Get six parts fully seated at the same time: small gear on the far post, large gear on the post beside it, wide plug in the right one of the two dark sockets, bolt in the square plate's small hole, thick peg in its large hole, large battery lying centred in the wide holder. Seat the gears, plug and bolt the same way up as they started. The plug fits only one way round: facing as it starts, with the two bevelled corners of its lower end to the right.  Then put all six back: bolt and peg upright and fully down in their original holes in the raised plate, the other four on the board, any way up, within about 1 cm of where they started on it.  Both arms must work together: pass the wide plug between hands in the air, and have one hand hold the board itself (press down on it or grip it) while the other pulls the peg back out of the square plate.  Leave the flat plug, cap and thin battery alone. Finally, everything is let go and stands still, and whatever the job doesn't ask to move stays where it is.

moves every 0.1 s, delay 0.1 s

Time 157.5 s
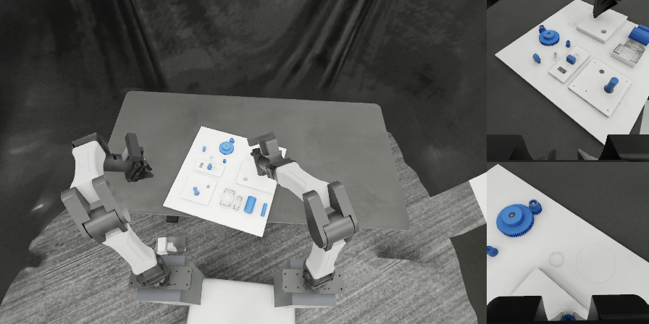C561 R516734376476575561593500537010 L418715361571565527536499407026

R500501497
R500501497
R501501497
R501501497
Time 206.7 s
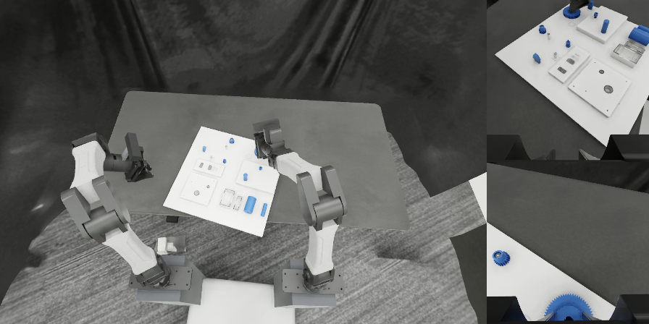C561 R519735398477564574596501529030 L418715361571565527536499407028

R503502496
R502502496
R502502496
R502502496
R501502497
R501502497
R500502498
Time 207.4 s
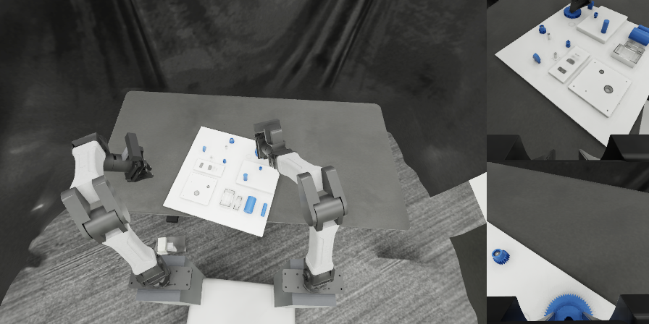C561 R519735397477564573596501529030 L418715361571565527536499407028

R500502498
R500502499
R500502499
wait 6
R500501499499500500518 L508500505500498500510
R500501499499500500518 L516501510500495500510
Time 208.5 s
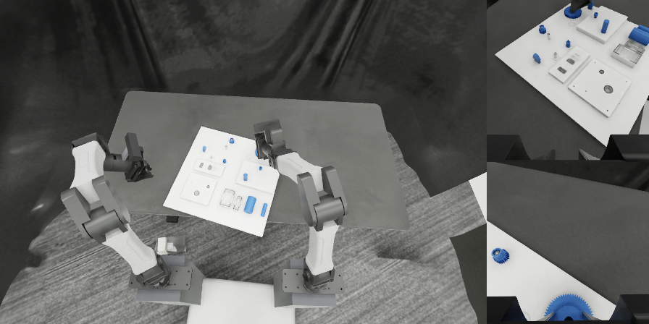C561 R520735397477564573596501529030 L418715361571565527537499407030

R500495499500500500517 L527501517500491500506
R499487502 L538500521501489499500
R499483503 L538495524503488500500
R500474501 L535492529504486500500
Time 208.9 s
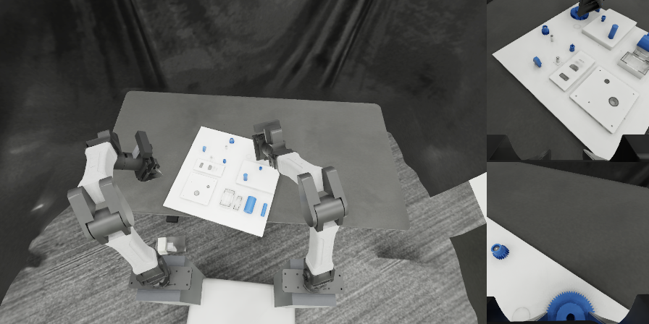C561 R520735396478566571596500529047 L426718364569566529542495409038

R500465500503500502500 L533493531504484501500
R500456500505500502500 L534495532503483501500
R498456507509500503500 L523495524502486501500
R500450506511500504500 L523494525503485501500
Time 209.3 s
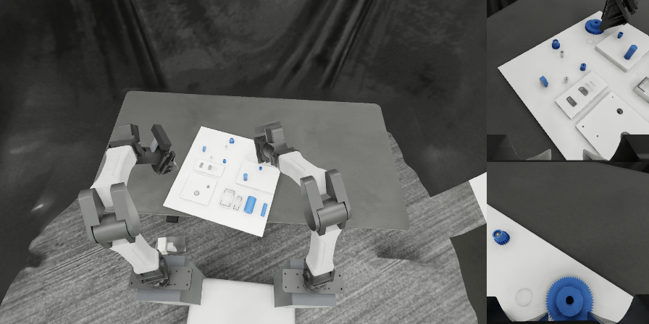C561 R522733390480572566596500529046 L439718372566566537551496414038

R502449502512500504500 L525495526503484501500
R504448495511500504500 L530496527502483501500
R502457498510500504500 L526495520502487501500
R503465492509499503500 L525495522503486500500
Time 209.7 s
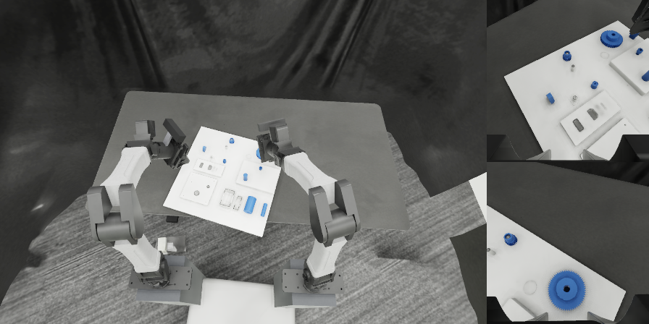C561 R524724386480571568596500528046 L448719379561566544561497421038

R506474484508499503500 L524498524502484500500
R510477474507498503500 L529501527501483501500
R506475486509498503500 L525503520500487500500
R505472489511498504500 L526503522500487500500
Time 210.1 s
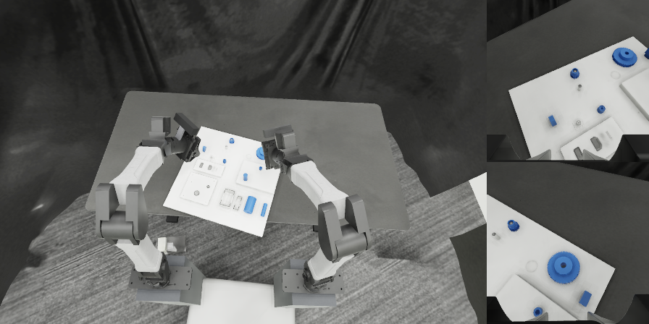C561 R529721376481572567596500528046 L457718385555565551569498428038

R504472488511497504500 L525499526501485500500
R506474479510497504500 L530496532503483500500
R503474489511497504500 L526496525503487500500
R503475489511497504500 L527497524502487500500
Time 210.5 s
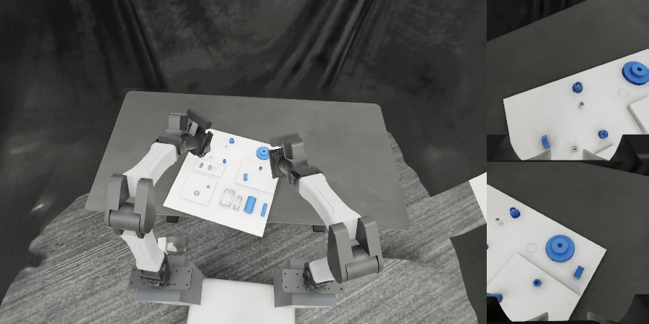C561 R533719366481571567596500528046 L466720392549566556577498436038

R504477485510497504500 L526498525501485500500
R507478477509497503500 L531499530502484500500
R503478486509497503500 L525499522502487500500
R503477486509496503500 L524505518501488500500
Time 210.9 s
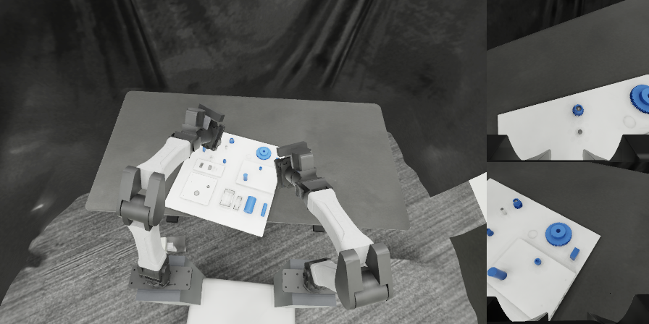C561 R537716357480570568596500528046 L475720399542566562583499444038

R505480483508496503500 L522511519501487500500
R509481474507497503500 L525516523501487500500
R509480471508497503500 L522519519501489500500
R507481474508496503500 L518517513501491499500
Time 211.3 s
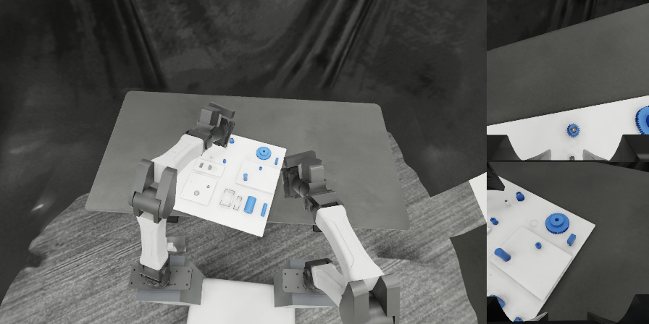C561 R542713347480569569596500528046 L483724405536566565588499453038

R505484478507496502500 L511513511502493499500
R501487489506496502500 L506505510503494499500
R499488493505496502500 L506504511503496499500
R499488496506496502500 L508505510503497499500
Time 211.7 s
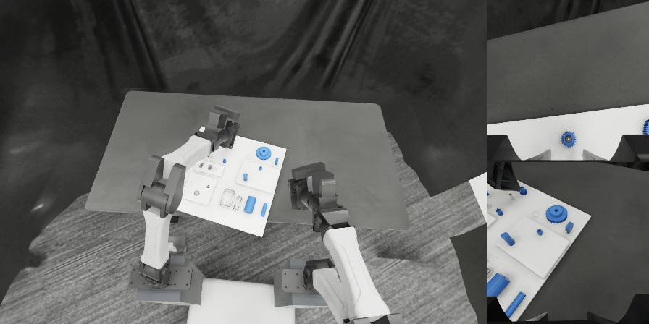C561 R545711337479569570596500528046 L486730406532567567591499458038

R499488499507496502500 L508505509503498500500
R497487504508496502500 L508508507
R495487509508497502500 L507508506
R494487512508497502500 L508507507
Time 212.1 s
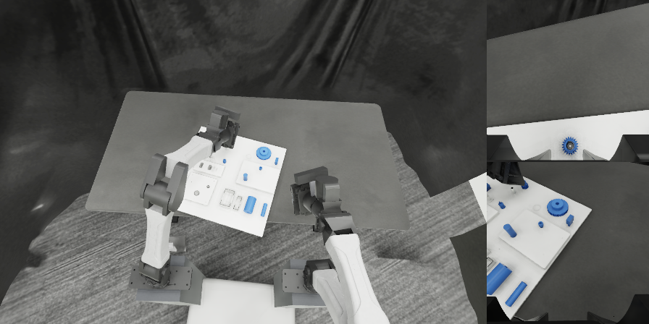C561 R547711333479570568596501529046 L486733408531567568591499459038

R495487513509497502500 L507504506
R495486514509497502500 L507504505
R495486514509498502500 L507504505
R496486515509498502500 L508505506
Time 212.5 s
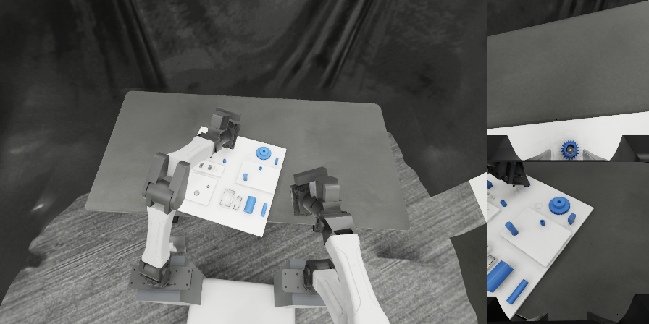C561 R546712333478570567595501530046 L487735409531567568591499459038

R497486514509499502500 L507505505
R498488512507499501500 L507503504
R499491509506500501500 L506501503
R500494506503500500500 L506499503
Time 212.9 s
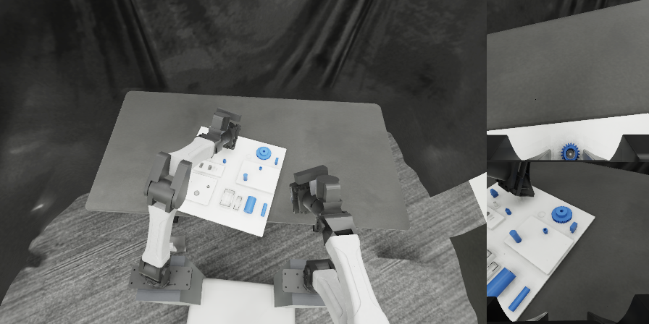C561 R545709335475566571595501532046 L487737410531567568591499459038

R500497503 L506498503
L506499502
L506499502
L505500501
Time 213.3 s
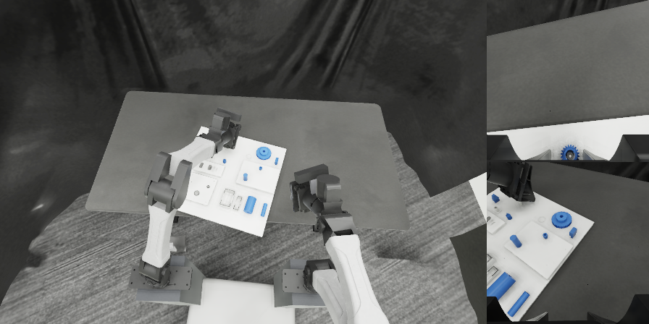C561 R545708336475564572595501532046 L488737411531566568591499459038

L503500501
hold
hold
hold
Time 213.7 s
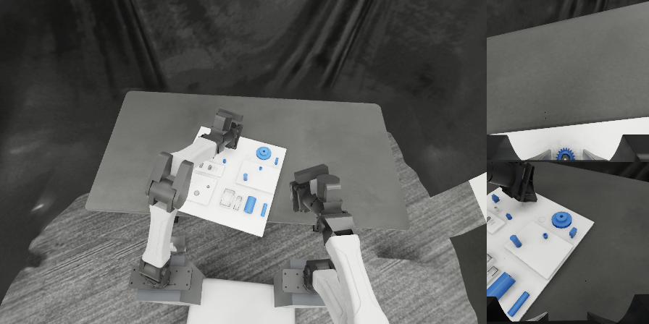C561 R545708336475564572595501532046 L489737411531566569591500460038

hold
hold
L499500500500500500462
L499500500500500500462
L499500500500501500477
